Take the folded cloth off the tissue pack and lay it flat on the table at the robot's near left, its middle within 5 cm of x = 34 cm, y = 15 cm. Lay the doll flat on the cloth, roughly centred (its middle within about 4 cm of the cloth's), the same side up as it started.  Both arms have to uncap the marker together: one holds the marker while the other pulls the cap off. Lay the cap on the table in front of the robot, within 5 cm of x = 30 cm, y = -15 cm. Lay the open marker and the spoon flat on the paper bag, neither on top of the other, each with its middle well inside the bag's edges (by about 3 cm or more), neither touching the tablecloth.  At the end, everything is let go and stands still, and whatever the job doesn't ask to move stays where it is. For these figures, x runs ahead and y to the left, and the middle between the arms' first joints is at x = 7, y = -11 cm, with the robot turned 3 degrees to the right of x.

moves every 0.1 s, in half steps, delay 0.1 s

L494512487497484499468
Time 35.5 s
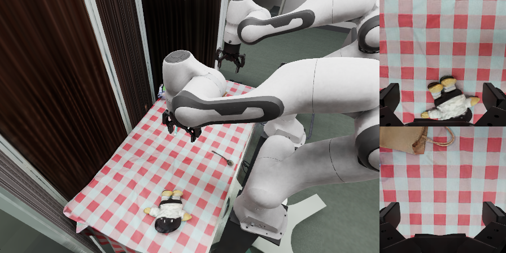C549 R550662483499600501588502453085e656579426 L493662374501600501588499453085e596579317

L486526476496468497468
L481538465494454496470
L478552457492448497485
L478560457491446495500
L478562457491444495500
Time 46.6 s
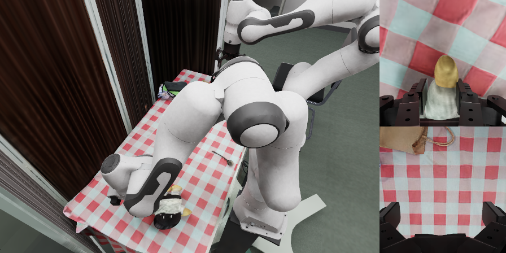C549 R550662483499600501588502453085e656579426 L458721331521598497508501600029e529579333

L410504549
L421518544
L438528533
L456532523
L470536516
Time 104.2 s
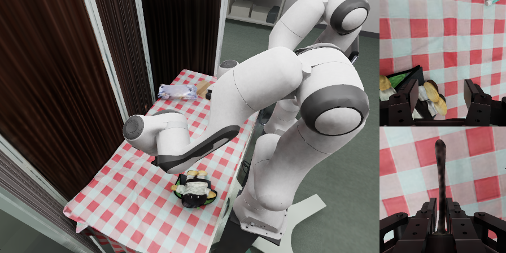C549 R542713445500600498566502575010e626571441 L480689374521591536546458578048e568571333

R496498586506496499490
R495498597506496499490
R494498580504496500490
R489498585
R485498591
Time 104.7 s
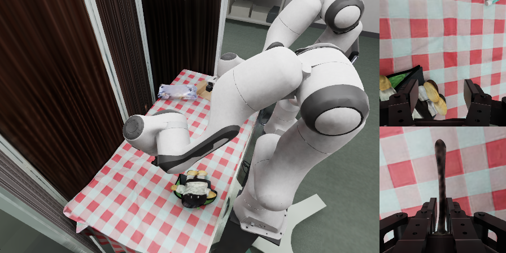C549 R543713461499600498565502576010e626571443 L480689374521591536546458578048e568571333

R484500603505496497490
R485504586505496497490
R484508589505498496490
R484512594504496494490
R486514606504496494490
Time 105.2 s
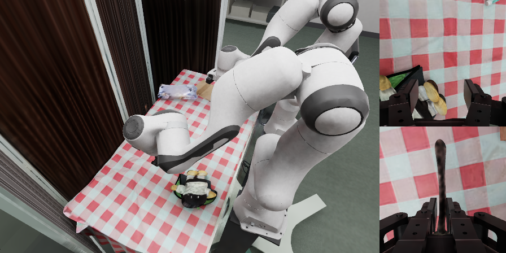C549 R543711474497600499565503576010e625571445 L480689374521591536546458578048e568571333

R486516593503496492490
R488516596503498492490
R488516601505496491490
R487516610505496491490
R491516595505496491490
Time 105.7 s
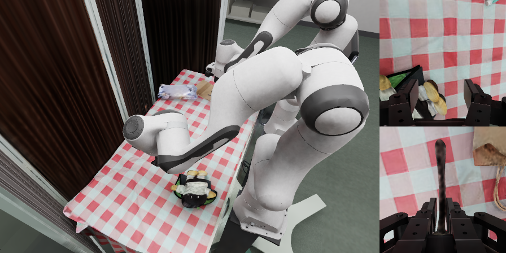C549 R542711489496600498564504577010e620571449 L480689374522591536546458578048e568571333

R493518598505498491490
R493518603505498491490
R493516612505496491490
R492516596502496490490
R494518600502498490490
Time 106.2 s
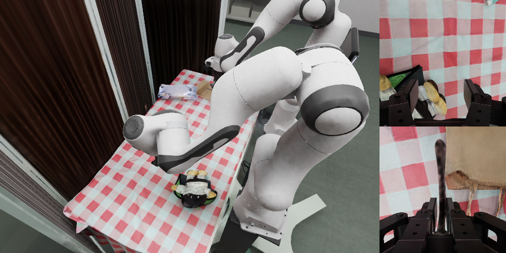C549 R541711502496600499563503577010e615572453 L480689374521591536546458578048e568571333

R491520604502498490490
R490522611501500493490
R491522593501500493490
R492530596501500493490
R493538598500500491490
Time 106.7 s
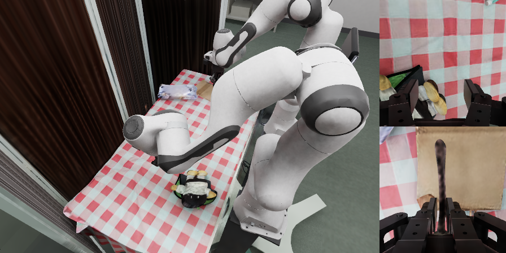C549 R541711519497600500563502578010e608574458 L480689374521591536546458578048e568571333

R492542601498500492490
R492548590498500492490
R494552576501500493490
R494560554501500493490
R493564537501498493490
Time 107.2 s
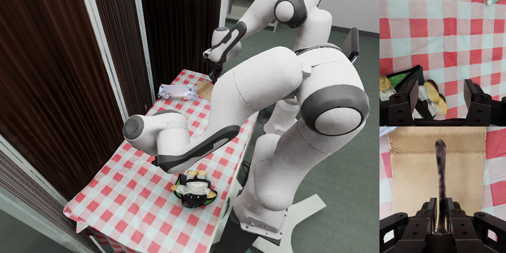C549 R541716530498600499563502578010e600577464 L480689374521591536546458578048e568571333

R491566528
R490564527
R490560527
R491550528
R491544528
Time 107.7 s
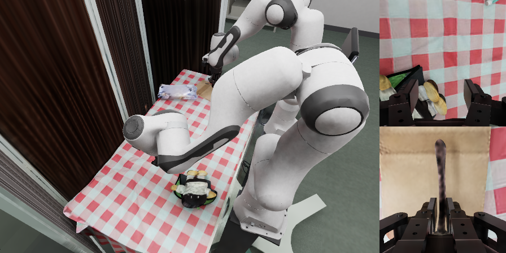C549 R541723530500600498562501579010e595580467 L480689374521591536546458578048e568571333

R490540527
R490538527
R490538527
R492540526
R492540526
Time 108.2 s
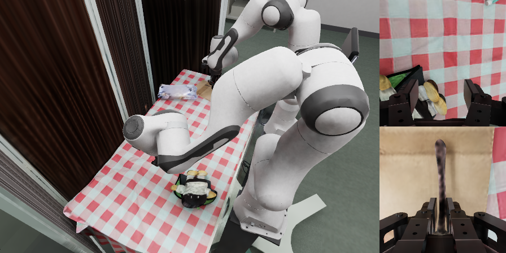C549 R541726531500600498562501578010e592581469 L480689374521591536546458578048e568571333

R492536526
R492532526
R491526524
R491524524
R491522524
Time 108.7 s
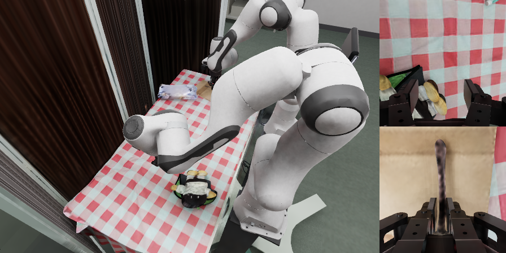C549 R541728531500600498562501578010e591582470 L480689374521591536546458578048e568571333

R491522524
R492522521
R496518515
R498512510
R499504503
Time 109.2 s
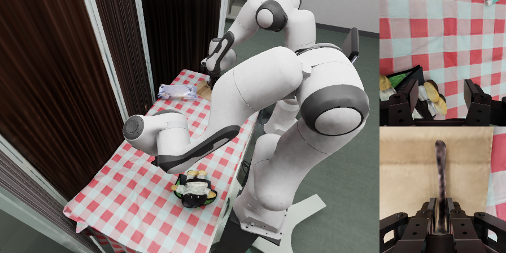C549 R540731534501600500562499579010e588584471 L480689374521591536546458578048e568571333

hold
R503498496
R503498496
R503498496
R503498496
R503498496
R503498496
R503498496
R503498496
R503498496500500500522
R503498496500500500522
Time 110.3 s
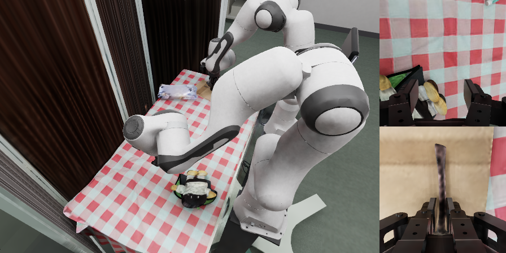C549 R540731534501600500562499579010e587585472 L480689374521591536546458578048e568571333

R503498496500500500522
R503496496500500500512
R501496497
R501496497
R500496500
R500496500
R500494500
R500494500
R500496500
R501466497
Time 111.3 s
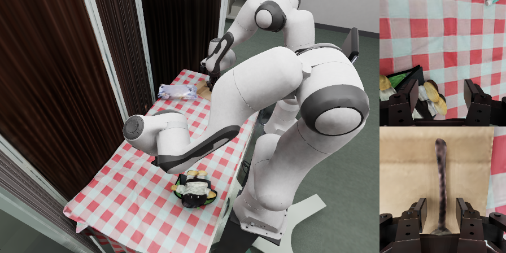C549 R540731534501600500562499579032e589584471 L480689374521591536546458578048e568571333

R501436497500502500500
R497402488500516500500
R493376477499528498500
R478380448499538498500
R463396422499542498500
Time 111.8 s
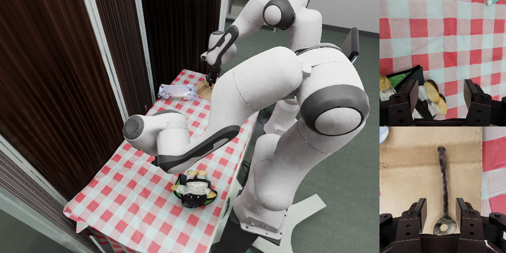C549 R537716533499600500570501572032e596579466 L480689374521591536546458578048e568571333

R455434409500536496500
R456466406499532494500
R457488412501528493500
R472500440501520493500
R472506445501518493500
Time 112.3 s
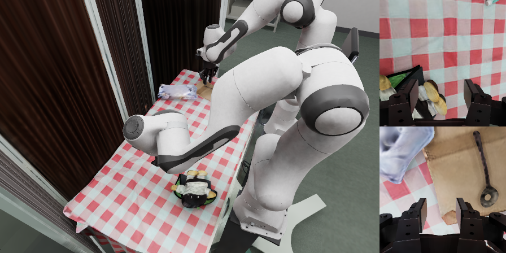C549 R527706516498600499583502556032e603574458 L480689374521591536546458578048e568571333

R469506444502520495500
R460506435502524495500
R468506446502518495500
R464506442502518495500
R461508441504520494500
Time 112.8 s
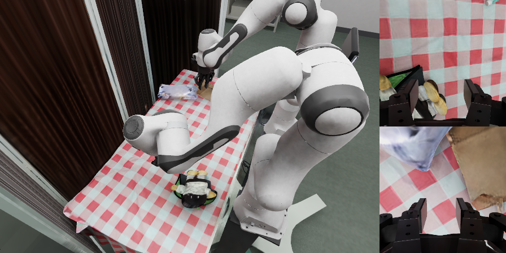C549 R520707504498600499588502547032e602574456 L480689374521591536546458578048e568571333

R455510433505522496500
R462510447505518496500
R459512446503518496500
R455514446505520496500
R445514440505524496500
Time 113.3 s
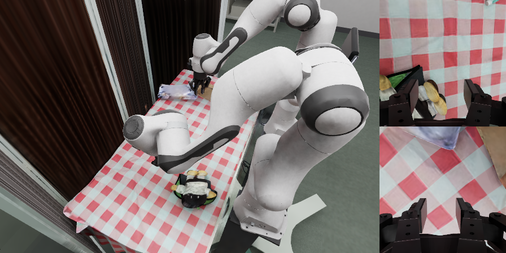C549 R514707491499600498593502536032e601575453 L480689374521591536546458578048e568571333

R452514454505518496500
R445518453505518496500
R441520450505520496500
R433522443505522496500
R444522456505518496500
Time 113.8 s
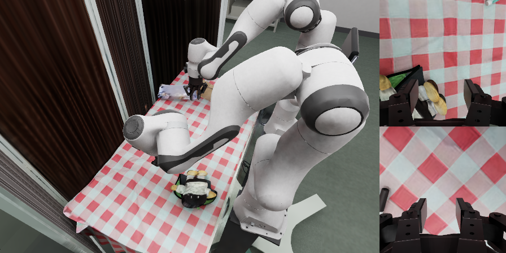C549 R508707480498600498597502526032e599575451 L480689374521591536546458578048e568571333

R439522451505518496500
R439522449505520496500
R432522439505524496500
R442522452505518496500
R440522448504518494500
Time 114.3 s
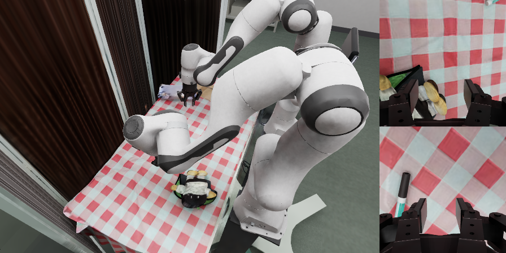C549 R498708466498600498599502513032e593577449 L480689374521591536546458578048e568571333

R440524447504520494500
R436522444504522494500
R444522451504518494500
R448522456506516493500
R454522464506514493500
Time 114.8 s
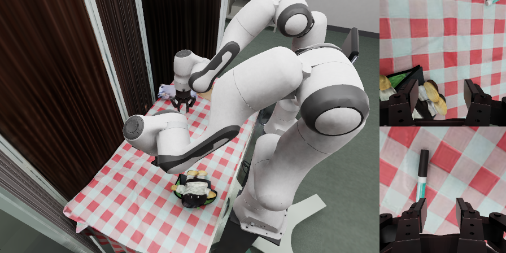C549 R490709455497600498600503503032e588579447 L480689374521591536546458578048e568571333

R457520469506514493500
R461520474506512493500
R466518479506510493500
R470518483504510494500
R472518487504508494500
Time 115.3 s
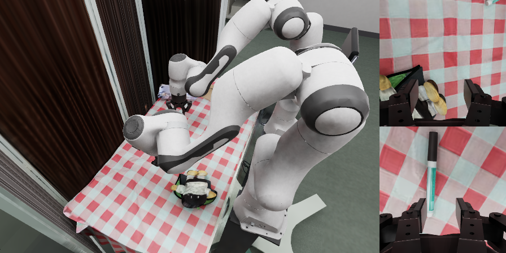C549 R486709449498600498600502497032e585580445 L480689374521591536546458578048e568571333

R474518488504508494500
R474518488506508493500
R474518486506508495500
R477518489506506495500
R480518494506504495500
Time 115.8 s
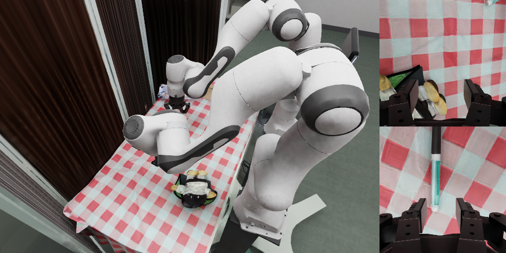C549 R484710446498600498600502494032e583581445 L480689374521591536546458578048e568571333

R484518499505504496500
R484518503505504496500
R485518505505504496500
R484518503505504496500
R486516504505502496500
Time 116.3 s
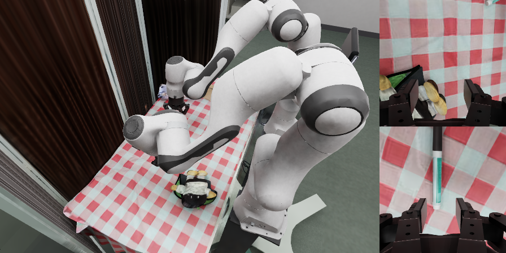C549 R483710446498600499600501492032e582582444 L480689374521591536546458578048e568571333

R490512502
R494506501
hold
R503496501
R505494502
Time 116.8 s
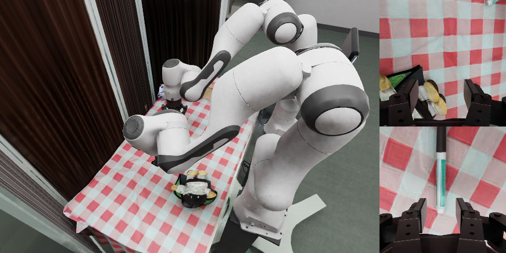C549 R481713446500600500600500492032e579584444 L480689374521591536546458578048e568571333

R505494502
R504494500
R506494499
R506494499
R506494499
R506494499
R506496499
R506498499
R506500499
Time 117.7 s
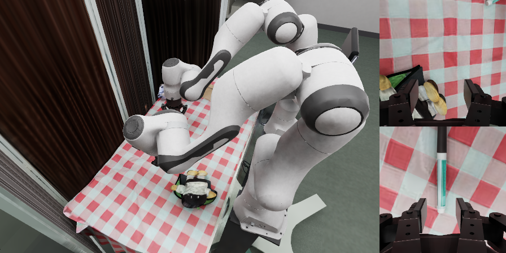C549 R481712446500600500600500492032e580583444 L480689374521591536546458578048e568571333

R504502500
R504502500
hold
hold
hold
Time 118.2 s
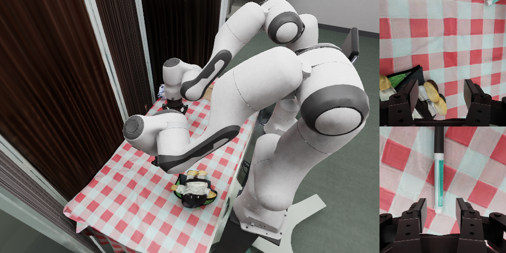C549 R482712446500600500600500492032e580583444 L480689374521591536546458578048e568571333

hold
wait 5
R496530500500500500512
R495558498500502500512
R493558499500502500511
R490574498
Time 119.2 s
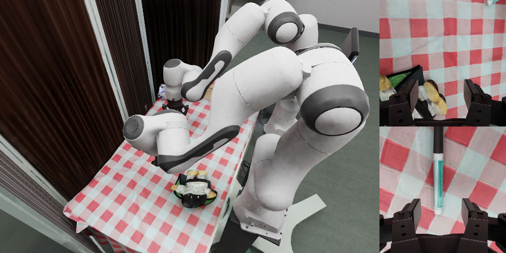C549 R483715446500600500600500492044e579584444 L480689374521591536546458578048e568571333

R488576497
R486574498
R485564496
R485556496
R485546496
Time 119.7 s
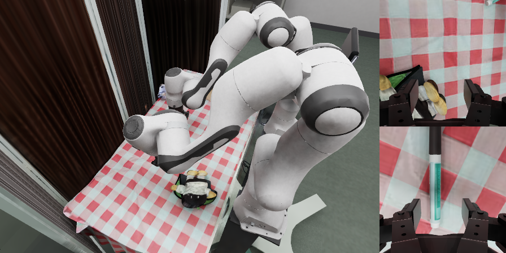C549 R483725447500600500600500492044e574588444 L480689374521591536546458578048e568571333

R482540495
R482534495
R482532495
R482532495
R480534496
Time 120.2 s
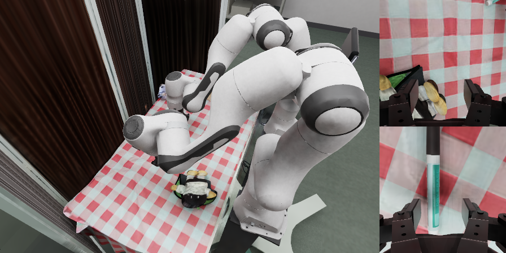C549 R483729447500600500600500492044e571590444 L480689374521591536546458578048e568571333

R480536496
R480532496
R480528496
R480522496
R480518496
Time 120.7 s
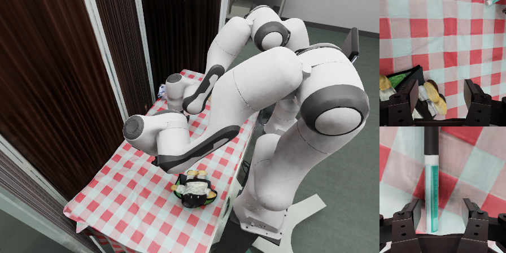C549 R484731447500600501600500492044e570591444 L480689374521591536546458578048e568571333

R479516497
R479516497
R480516496
R488514497
R493510499
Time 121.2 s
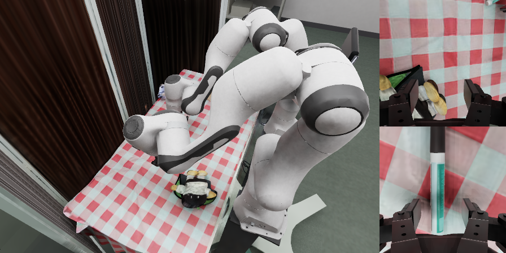C549 R481733446500600500600500492044e568592444 L480689374521591536546458578048e568571333

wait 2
R503494501
R503492501
R504494500
R504494500
R504494500
R504494500
R504494500
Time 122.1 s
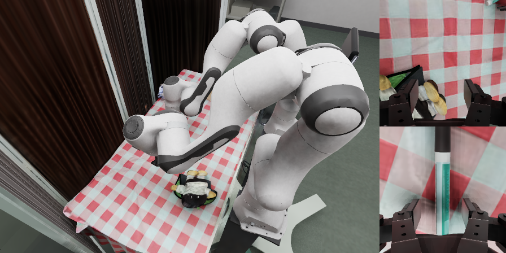C549 R480734446500600500600500491044e567594444 L480689374521591536546458578048e568571333

R504494500
R506496499
R506498499
R508500498
R508500498
R506500499499502498460
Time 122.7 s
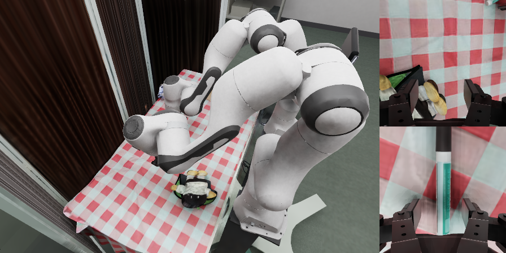C549 R481734446500600500600500491044e567593444 L480689374521591536546458578048e568571333

R504500500500502500460
R502498499500502500460
R500500500500502500473
R500500500500502500486
R498500501500502500486
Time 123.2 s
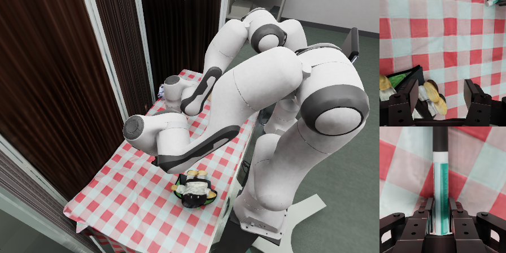C549 R481734446500600500600500491014e568593444 L480689374521591536546458578048e568571333

R498500501500500500486
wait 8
R498470501 L500500500500500500494
R498440501 L500500500500500500494
R500442500 L500500500500500500494
R504434500497484504490
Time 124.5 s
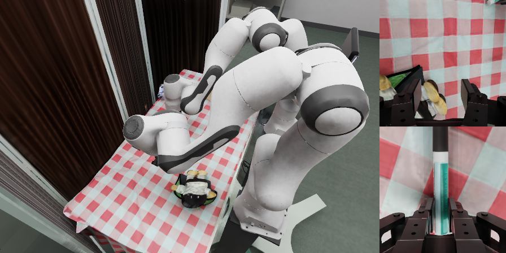C549 R480729446499600500600501490014e570591445 L480689374521591536546458578042e568571333

R510438498494468507490
R518442496492456511490
R523444493488450512490
R527444492490448516490
R528446489489448519490
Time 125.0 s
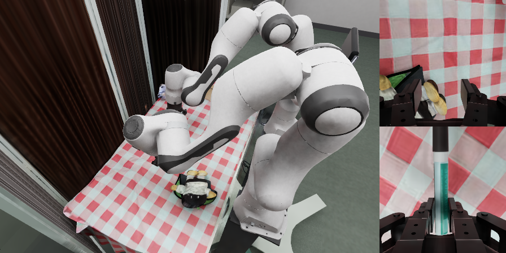C549 R480717446493600494599507515014e578585446 L480689374521591536546458578042e568571333

R533452485491448518490 L500498529502498499500
R538456482491448518490 L499494558504496498500
R536464483492454517490 L499488587507496497500
R534470484494458516490 L498486603509496496500
R533474485493462514490 L493484607509496496500
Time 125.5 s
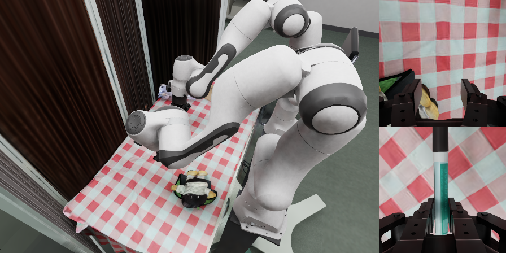C549 R485709443486598485588519543014e587580448 L481688383521590538545456578042e568571334

R525484488496474511490 L487490581506498495500
R525486488496474511490 L485494580506498495500
R527486487497472512490 L481496586508496494500
R530484484495468513490 L481496600510496493500
R525486488496476511490 L482500584507498492500
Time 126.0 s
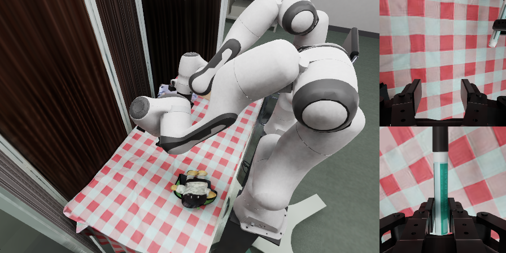C549 R490706440484596478578526557014e592577447 L481684397521588542543453578042e566571336

R528486489496476511490 L484500587507498492500
R531486486496472511490 L482500593507496492500
R535486481497468512490 L480496602510496493500
R531488486497474508490 L483500585508498494500
R536488483495474509490 L484506589508498494500
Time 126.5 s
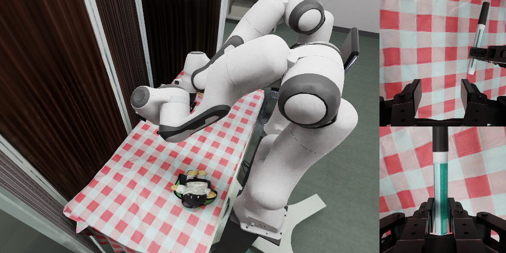C549 R493705438482595473567532567014e596575446 L481683410522587544541450577042e562571338

R539486479495470509490 L487514590507496492500
R543486478494468510490 L487518595507496492500
R535486481494476507490 L488518578507496492500
R532486483496478506490 L490526569508498494500
R528488485496480506490 L491532555508498494500
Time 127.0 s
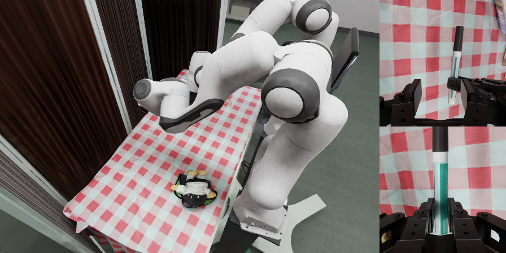C549 R499703435481593468553537576014e601574445 L482684424523585548538447576042e556572342

R525488484496480506490 L492534548506498495500
R524490486495482504490 L492534544506498495500
R521490488495486504490 L493530541507500497500
R517490490497488504490 L491526537507500497500
R517492490497488504490 L490522536505502497500
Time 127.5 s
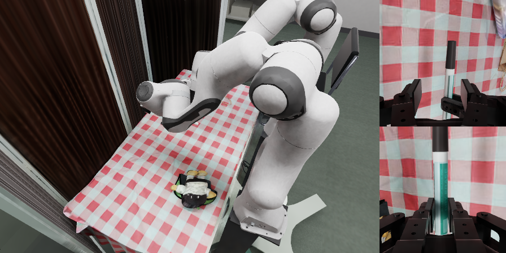C549 R502703434481592465545540580014e604573444 L483688429524584549535445576042e553572344

R515492489496488502490 L489520534506502499500
R516492488496488502490 L489520534506502499500
R515492489496490502490 L490520531508502498500
R511492490496492502490 L489518527506502499500
R510492493496494502490 L487514524506504499500
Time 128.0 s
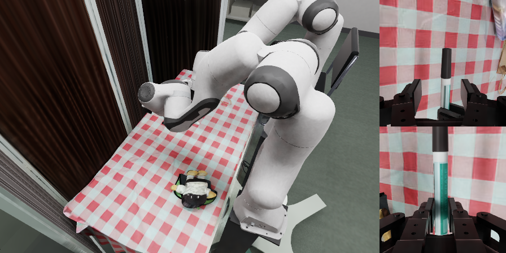C549 R504702433482591464541541582014e605573443 L484690431524583550534445576042e551573346

R508492494 L486512522506504499500
R506494495 L487510519506504499500
R506494495 L487508519506504499500
R505494496 L487508519506504499500
R503496496 L488510517
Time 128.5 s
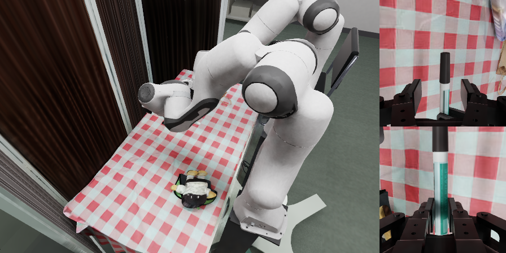C549 R504702433482591462539542582014e606573443 L483691432524583551534444575042e550573346

R503498496 L493508512
L496506506
hold
L499496498
L501494497
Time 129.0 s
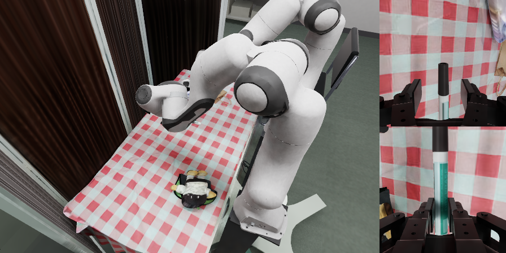C549 R505701432482591462539542582014e606573443 L482693435525582552535442574042e546574348

L502494495
L502494495
L502496495
L505496496
L505496496
L505496496
L505496496
L505498496
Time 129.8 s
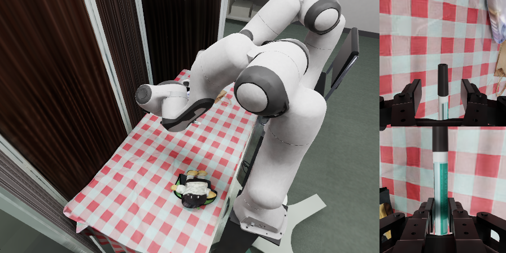C549 R505701432482591462539542582014e606573443 L481692435525582552535442574042e546574348

L505500496
L506500495
L506502495
L505502496
L509516509
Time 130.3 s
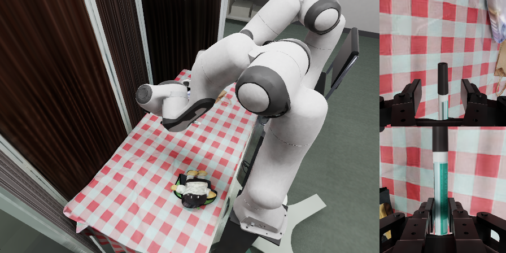C549 R505701432482591462539542582014e606573443 L482692434525582552535443574042e547574348

L511528519
L510536526
L506542528
L502544528
L499544527
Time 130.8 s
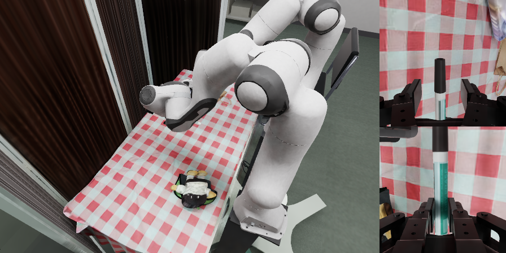C549 R505701432482591462539542582014e606573443 L485695436525582552534442574042e547574349

L496538524
L493534523
L493532523
L491530524
L492530526
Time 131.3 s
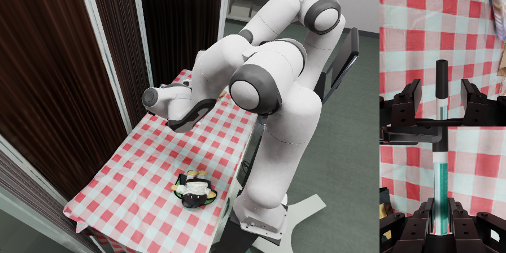C549 R505701432482591462539542582014e606573443 L486699438525582552534443574042e544575351

L491526524
L489522523
L488518521
L487516519
L485514520
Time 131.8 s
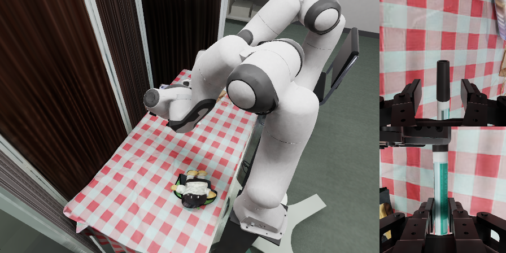C549 R505701432482591462539542582014e606573443 L487701438525582551534443574042e543575352

L487514519
L487512519
L489510514
L491506509
L495500503
